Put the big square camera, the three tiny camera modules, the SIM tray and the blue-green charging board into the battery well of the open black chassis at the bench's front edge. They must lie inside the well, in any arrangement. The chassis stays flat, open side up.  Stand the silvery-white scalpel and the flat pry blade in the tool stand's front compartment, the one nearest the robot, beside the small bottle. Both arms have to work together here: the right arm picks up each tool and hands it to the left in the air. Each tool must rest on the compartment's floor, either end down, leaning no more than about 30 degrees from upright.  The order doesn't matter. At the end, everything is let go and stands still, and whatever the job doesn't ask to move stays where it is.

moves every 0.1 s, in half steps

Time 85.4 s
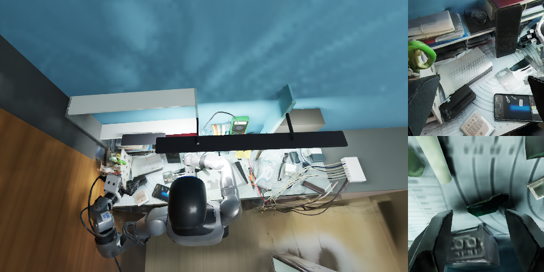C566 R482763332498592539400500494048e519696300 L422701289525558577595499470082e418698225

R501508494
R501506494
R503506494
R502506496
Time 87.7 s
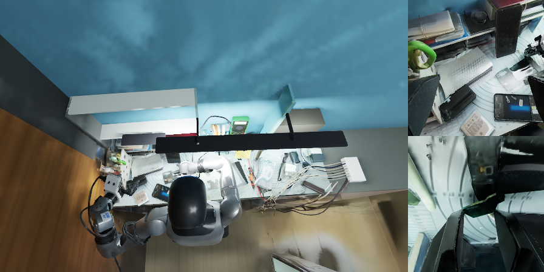C566 R475760316496594534401501485027e517695300 L422701289525558577595499470082e418698225

R415484403504474502490
R415484407504476502490
R416486409503476504490
R416486409503476504490e435520458
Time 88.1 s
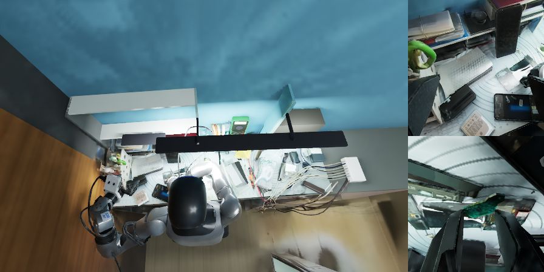C566 R460760295490595530406501466027e505697295 L422701289525558577595499470082e418698225

R425488422503480504490e441518457
R430488429503484504490
R447492451502488504490
R461492471503492504490
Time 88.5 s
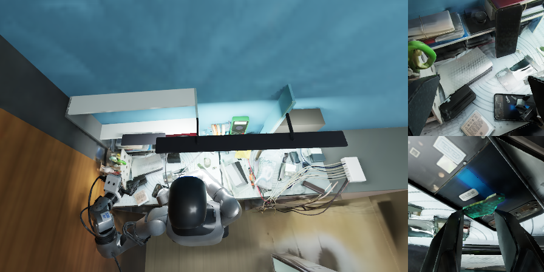C566 R450759282487595529410501456027e496700287 L422701289525558577595499470082e418698225

R477492489
R488492503
R492494503
R492494503
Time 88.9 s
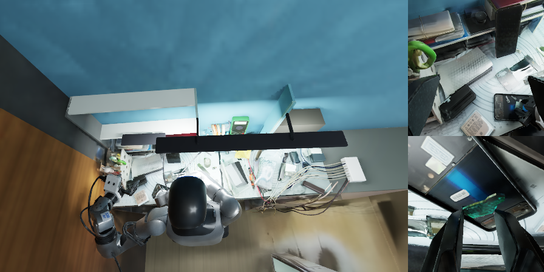C566 R448759281486595529411501455027e494700286 L422701289525558577595499470082e418698225

R492494503
R494494503
R496496503
hold
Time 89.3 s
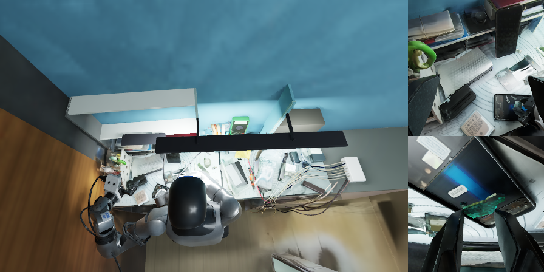C566 R448758281485594530410500456027e494700286 L422701289525558577595499470082e418698225

hold
hold
R498510500500502500490
R498520502
R500524504
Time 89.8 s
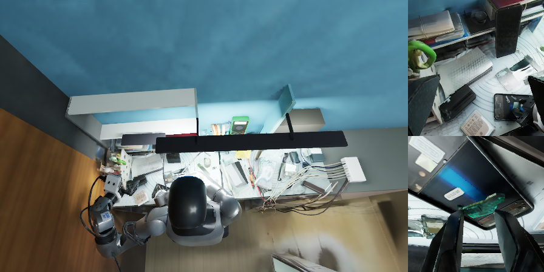C566 R447760281485594530410499456027e494700285 L422701289525558577595499470082e418698225

R504522502
R504516502
R504512498
R502508500
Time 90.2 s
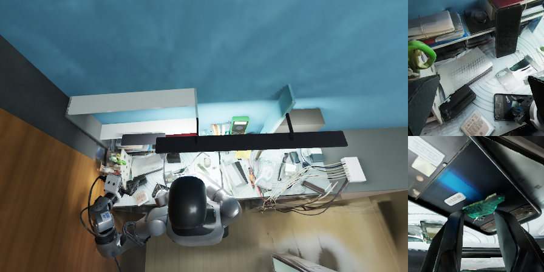C566 R447762282485594531410500457027e494701284 L422701289525558577595499470082e418698225

R502506498
R502506498498500498514
R504506498498500498508
R504506498
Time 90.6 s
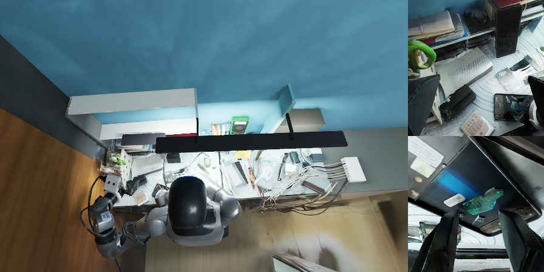C566 R447762282485594531410500457036e494701284 L422701289525558577595499470082e418698225

R504504498
hold
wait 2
R502482500
R506464501500498500500
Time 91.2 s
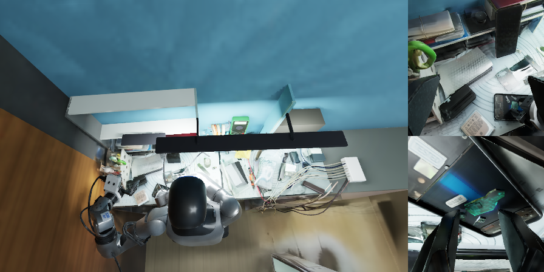C566 R448761282485594531410500456035e495701286 L422701289525558577595499470082e418698225

R537462513498484500500
R568472522498470500500
R599486530496456500494
R608494525498442500494
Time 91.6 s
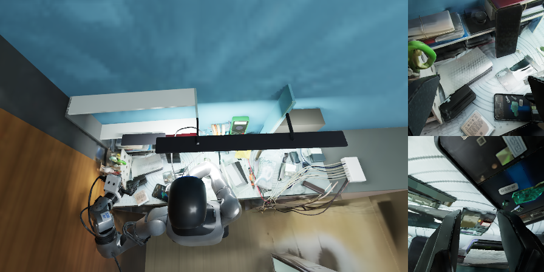C566 R462757289483595527418501443032e507695296 L422701289525558577595499470082e418698225

R617498530498440498500
R619500531498438498500
R621502531496438498500
R623504535496438498500
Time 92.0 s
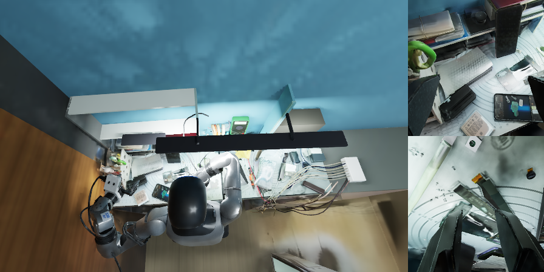C566 R484757298475595519440500420030e528686302 L422701289525558577595499470082e418698225

R625506535498440496500e605458483
R626506540499440494500e598466472
R628506542501440494500
R631506548501440492500
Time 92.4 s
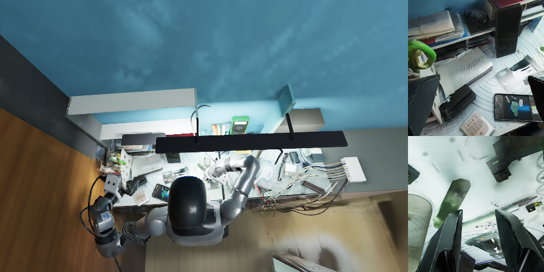C566 R506758304471596507469498405030e545679298 L422701289525558577595499470082e418698225

R602504553503448494500
R574502555503458494500
R532500550502474496500
R508498547504488497500
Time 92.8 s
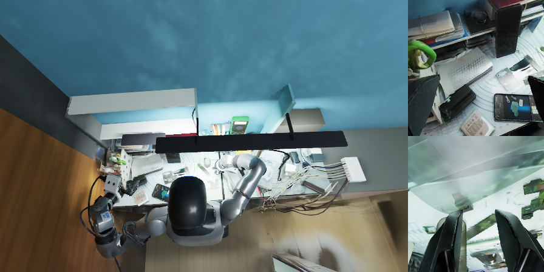C566 R517759312473596501490498400030e549678295 L422701289525558577595499470082e418698225

R496498530504496498500e474492513
R498496518e481488508
R503496510
R505498509
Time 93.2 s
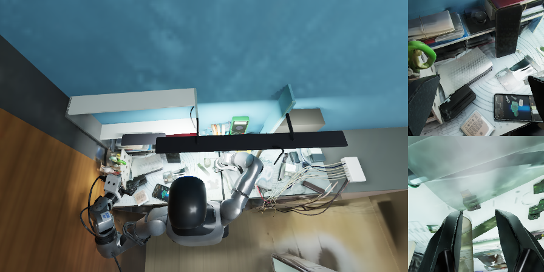C566 R516759314473596500492498400030e547677297 L422701289525558577595499470082e418698225

R503496510
R503494510
R501496508
R501496506
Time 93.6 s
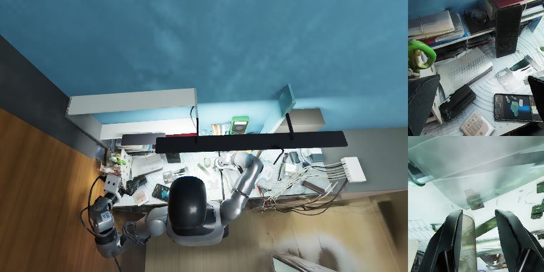C566 R516759315473596501492499400030e546677297 L422701289525558577595499470082e418698225

hold
hold
hold
hold
R496510500498502496500
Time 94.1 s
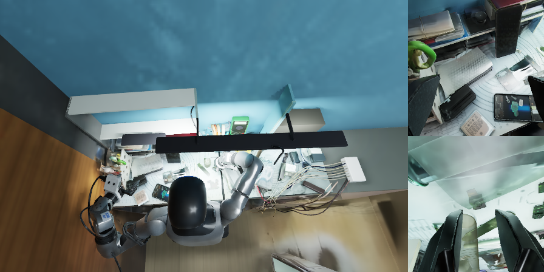C566 R516759315473596502492499400030e546677297 L422701289525558577595499470082e418698225

R494520501499506492500
R494524501499506494500
R494522499
R496516500
